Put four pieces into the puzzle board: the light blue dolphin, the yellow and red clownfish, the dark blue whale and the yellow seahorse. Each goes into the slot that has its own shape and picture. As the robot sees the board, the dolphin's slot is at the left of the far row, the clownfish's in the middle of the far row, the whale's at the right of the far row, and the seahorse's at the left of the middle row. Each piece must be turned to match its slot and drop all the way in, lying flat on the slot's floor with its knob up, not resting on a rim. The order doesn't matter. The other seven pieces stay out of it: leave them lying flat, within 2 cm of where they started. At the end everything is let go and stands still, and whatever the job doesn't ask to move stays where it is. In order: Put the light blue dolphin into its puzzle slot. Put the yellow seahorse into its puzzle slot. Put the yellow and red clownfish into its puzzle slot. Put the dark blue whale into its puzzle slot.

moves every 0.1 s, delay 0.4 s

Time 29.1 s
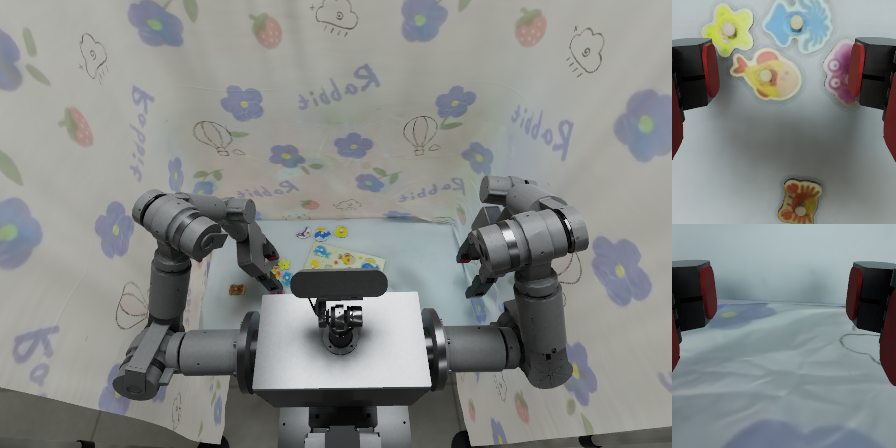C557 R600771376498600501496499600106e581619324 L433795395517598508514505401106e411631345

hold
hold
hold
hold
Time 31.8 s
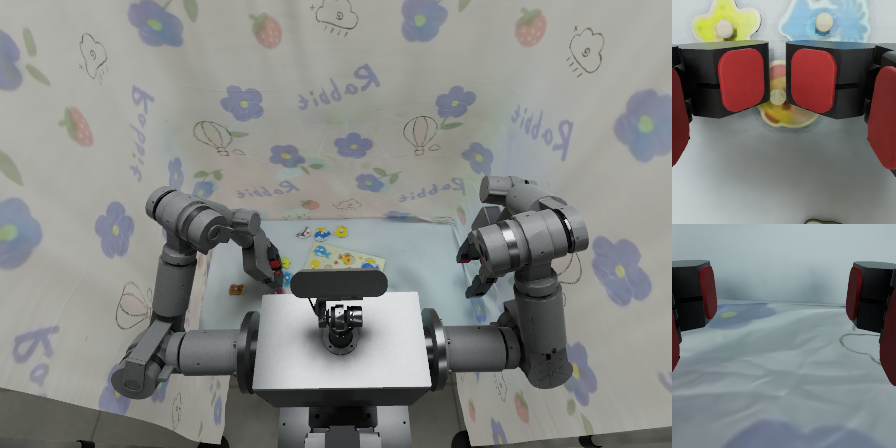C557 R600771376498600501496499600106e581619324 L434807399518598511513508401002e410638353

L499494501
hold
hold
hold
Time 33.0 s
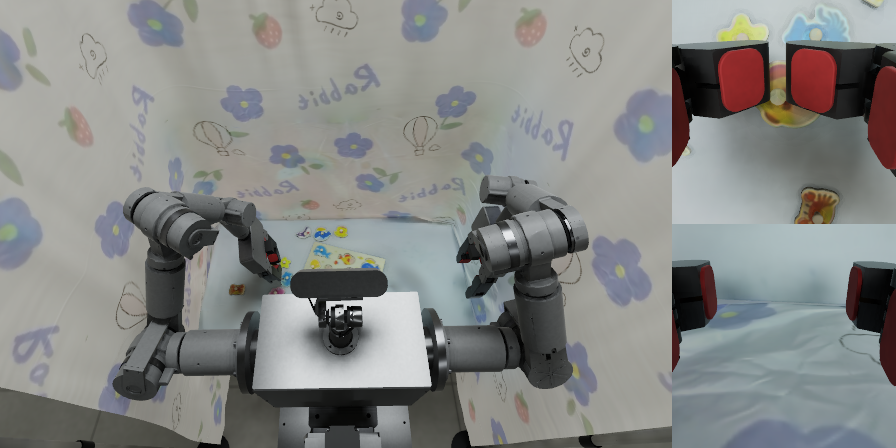C557 R600771376498600501496499600106e581619324 L435795399518598510514508401002e407631346

L506504502496491501499e502507508
L506504502496490501499e502508508
L507505503496489501499e502508508
L506505503496488501499e502509509
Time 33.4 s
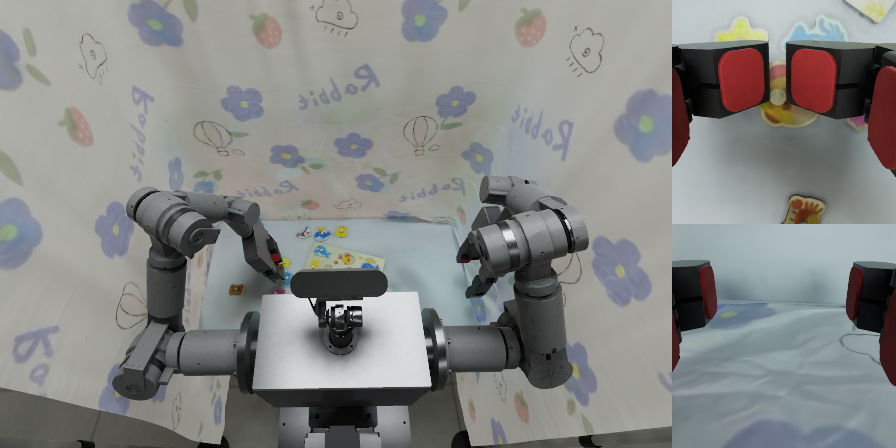C557 R600771376498600501496499600106e581619324 L437796399518598509523504403002e407633348

L506505504496487501499e502510509
L506505505496486501499e502510509
L505506506496485502499e503511510
L505506507497484503499e503512510
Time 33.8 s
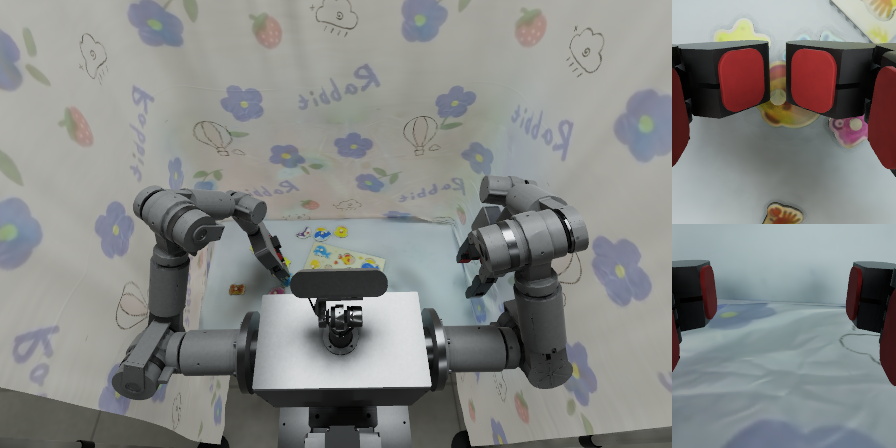C557 R600771376498600501496499600106e581619324 L439797401516599506538499407002e408636351

L504506508497484503499e503512510
L503505510497483503499e503513510
L503505510498482503499e502513510
L502505511499481503499e502513509
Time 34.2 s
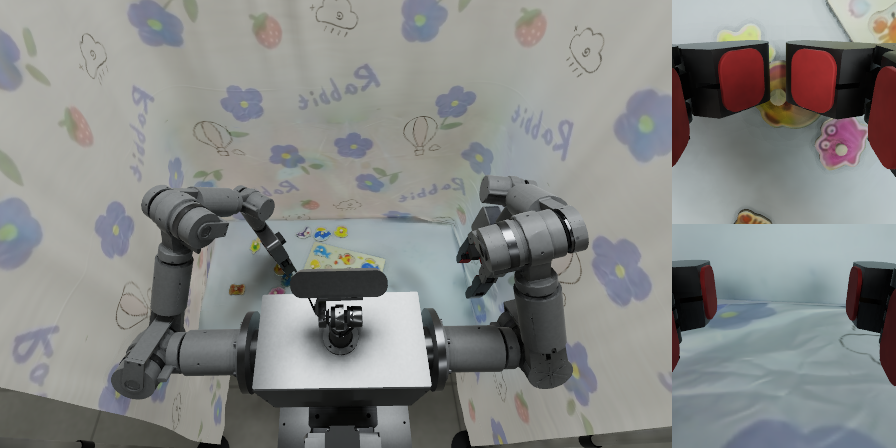C557 R600771376498600501496499600106e581619324 L442799403513599503557495418002e408640355

L501505513499481503499e503514509
L500505514499480503499e503515510
L500505514500479503499e503515509
L499504515501479503499e503515509
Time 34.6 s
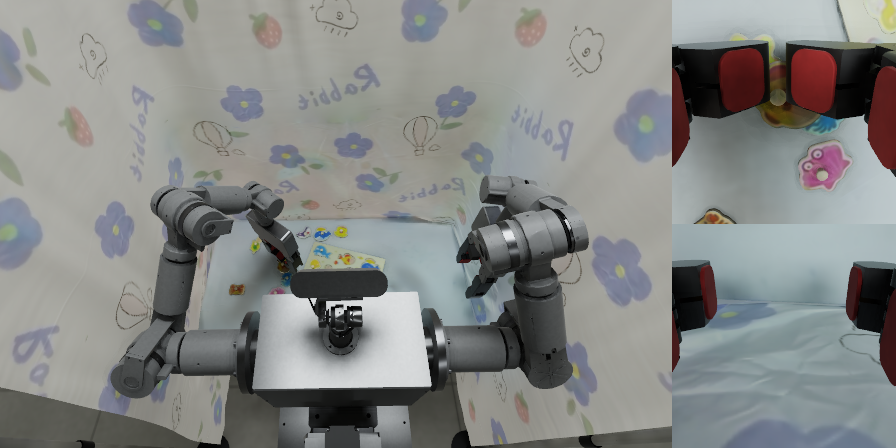C557 R600771376498600501496499600106e581619324 L443801408508600503576495435002e409645359

L499503516501480503499e503515508
L498503517501480503499e504516508
L497503517502479503499e503515508
L497502516502479503499e503514507
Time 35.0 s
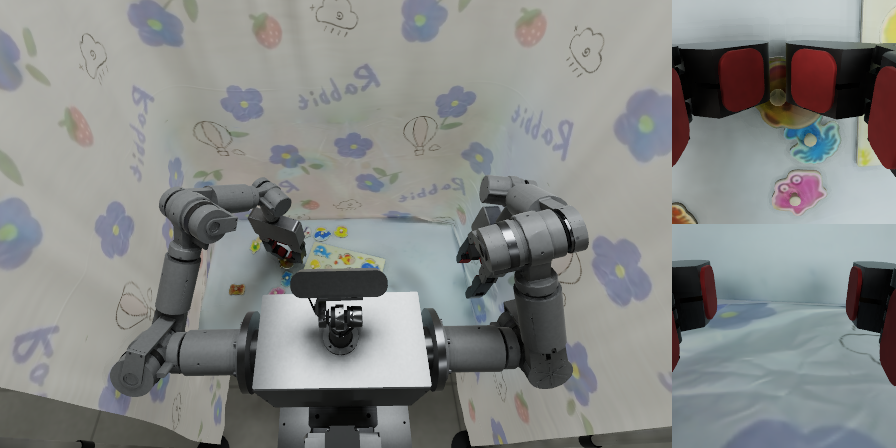C557 R600771376498600501496499600106e581619324 L443803414504600504592498461002e410650363

L497502516503480502499e503514506
L496502516503480502499e502512505
L495501516503481502499e502513505
L495500514503482502499e502512505
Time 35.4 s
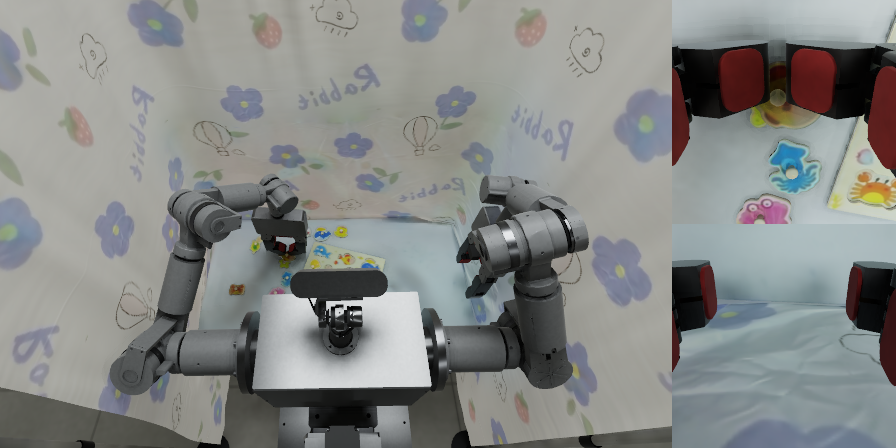C557 R600771376498600501496499600106e581619324 L443803421498600507600503491002e411656366

L496500513503483501499e502510504
L495501512503484501499e502509503
L495501511503485501499e501509503
L495500510503487501499e501508503
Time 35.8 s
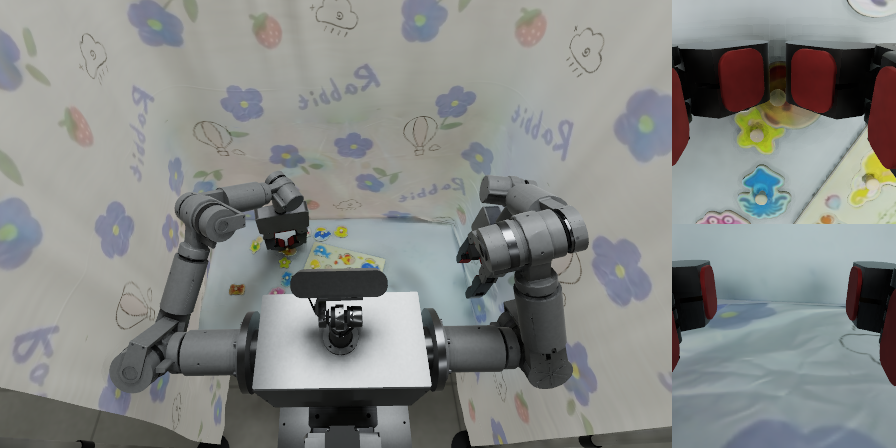C557 R600771376498600501496499600106e581619324 L441804428493599510598505520002e412661368

L496500509503489501499e501507502
L496500507503490501499e501506502
L497500505502492500499e500505501
L498500504501494500499e501504501
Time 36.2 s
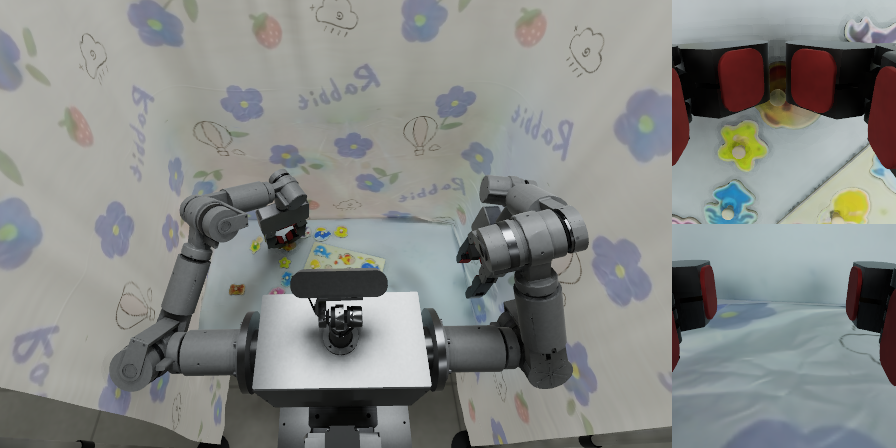C557 R600771376498600501496499600106e581619324 L439804433490599512591504541002e413665369

L499500502500497500499e501503501
Le500501500
hold
hold
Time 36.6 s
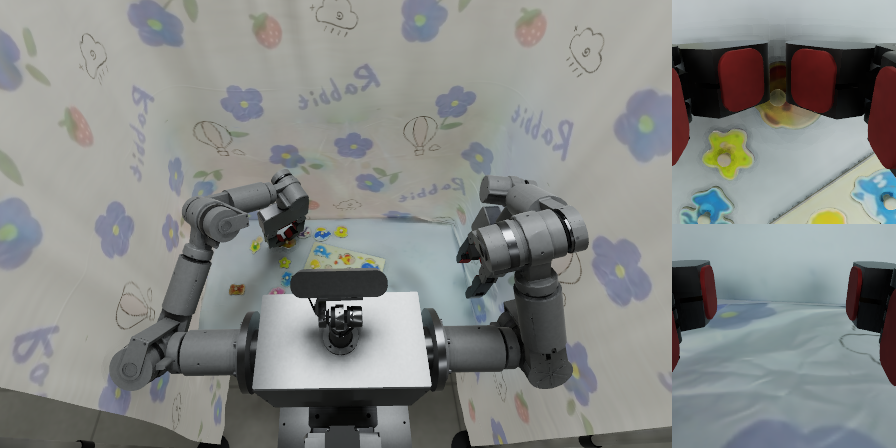C557 R600771376498600501496499600106e581619324 L438803435487598514585503553002e413667370

hold
hold
L499505500501499501499
L499508501
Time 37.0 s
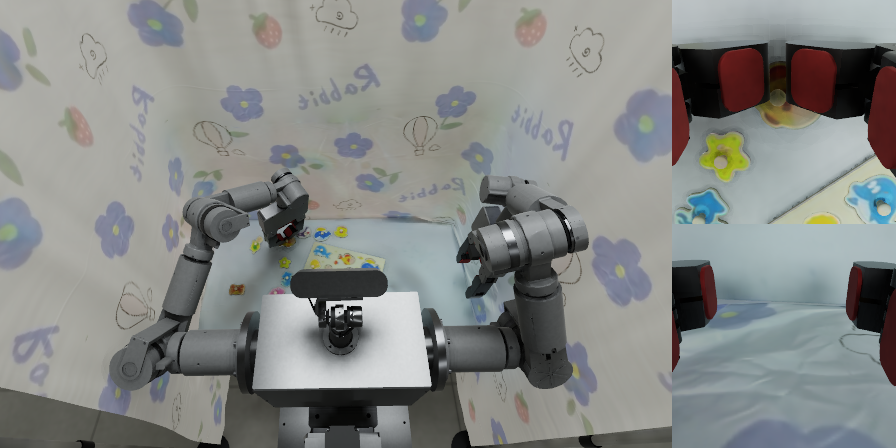C557 R600771376498600501496499600106e581619324 L438803436487598514584503554002e413668370

L500509501
L500509500e491514507
L500508500e488515508
L499508500
L499506500
L499503501
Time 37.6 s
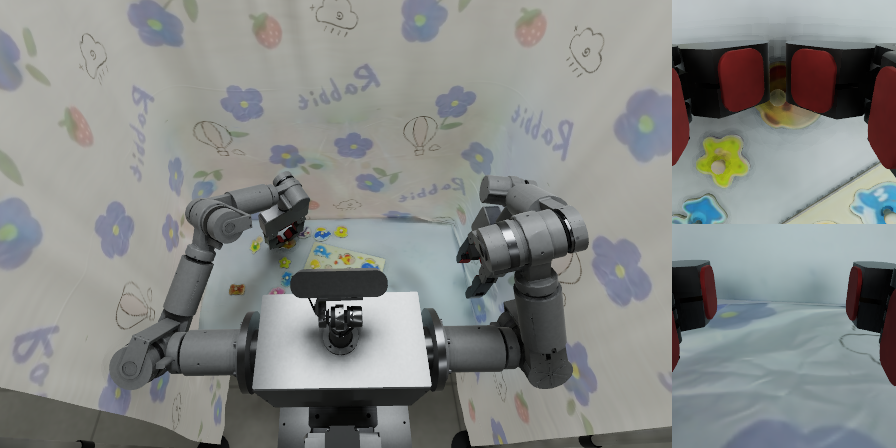C557 R600771376498600501496499600106e581619324 L438806436486598514584504555002e414670371

L500502501e492511505
Le491512505
L499497500
L499491500
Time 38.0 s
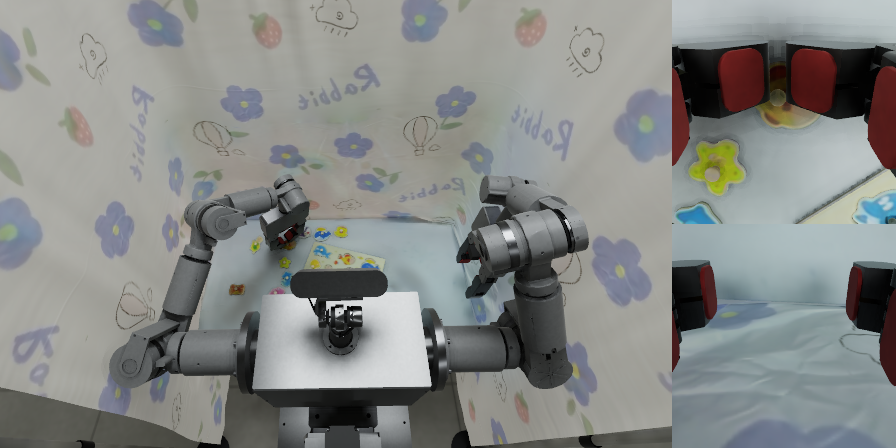C557 R600771376498600501496499600106e581619324 L438809436486598515584504555002e411674373

L499483499500499500540
L499476500500499501540e492494500
L500477500500499500540e492496501
L499480501501500500540
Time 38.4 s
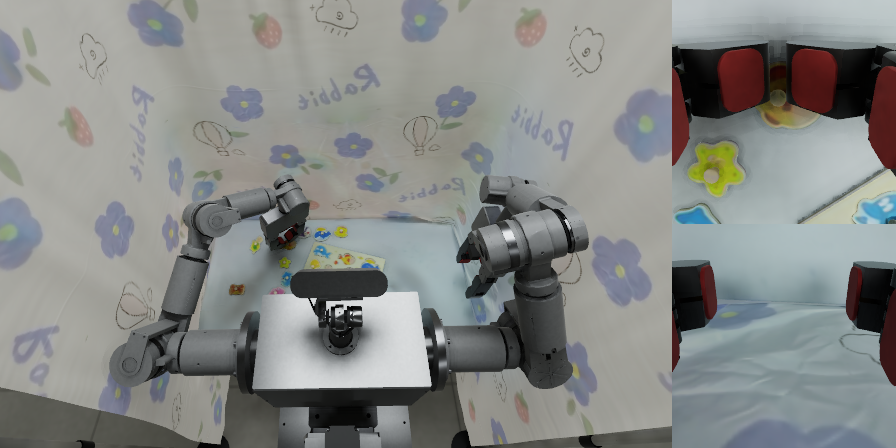C557 R600771376498600501496499600106e581619324 L437809436486598515584504555002e408676374

L499484500500500500540
L500486501500500500530
L500493500500500500518
L500498500500500500506
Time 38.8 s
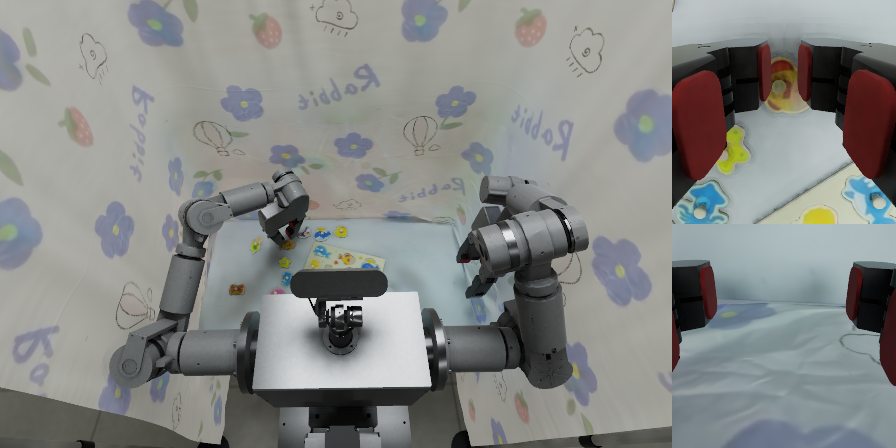C557 R600771376498600501496499600106e581619324 L438800436486598515583504555060e407673374

hold
hold
hold
L502500501500502500500e501498499
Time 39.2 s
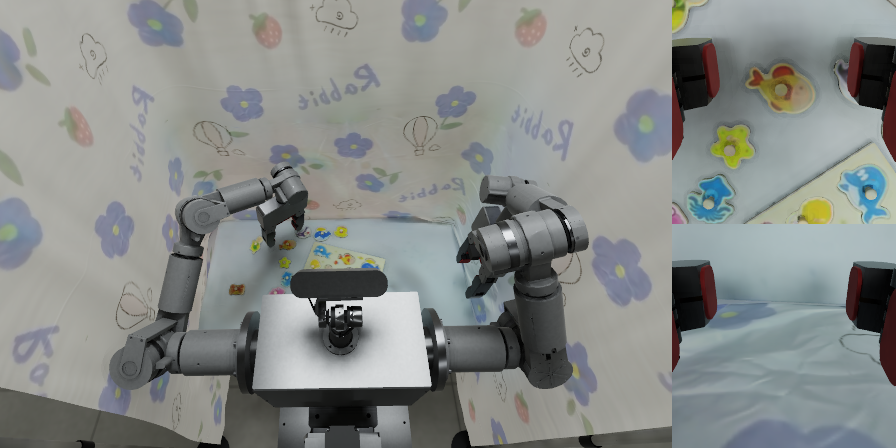C557 R600771376498600501496499600106e581619324 L437795436486598515583504556106e406670373

L507500503501507500500e502493498
L513500504503514500500e502487495
L518500505504520500500e502480493
L520501504504524500500e505476490
L518502502503527500500e506473487
L514502498503528501500e507471485
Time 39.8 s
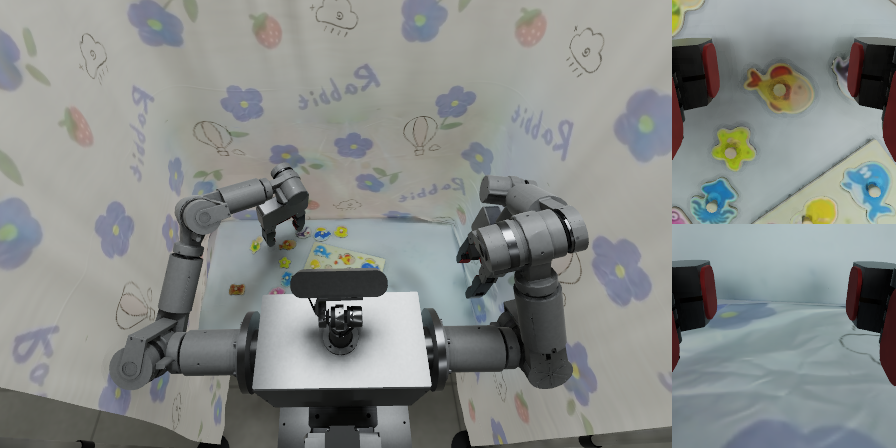C557 R600771376498600501496499600106e581619324 L439796437487598517587503550106e407668372

L508502495503527501500e507471483
L502502492503525502500e506471481
L495501491504523502500e506473481
L491499491503520501500e505474480
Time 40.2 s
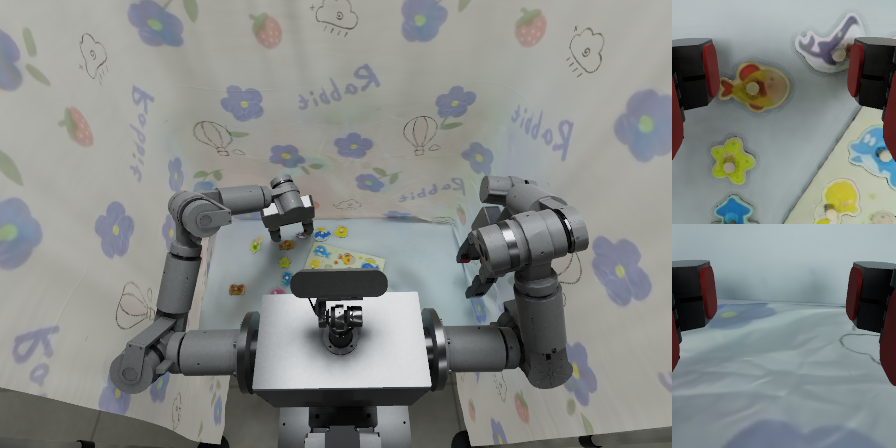C557 R600771376498600501496499600106e581619324 L447797437494597525599502515106e408658368

L488496493503516501500e505478481
L489495495503513501500e505482484
L490496496503510501500e504487488
L494497498502505501500e502493493
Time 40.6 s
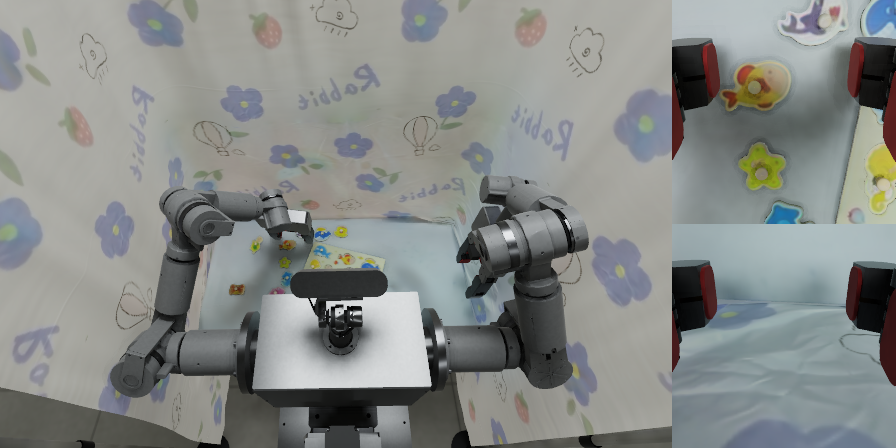C557 R600771376498600501496499600106e581619324 L447798433501595530598505479106e411647360

L498498500e501497497
hold
hold
hold
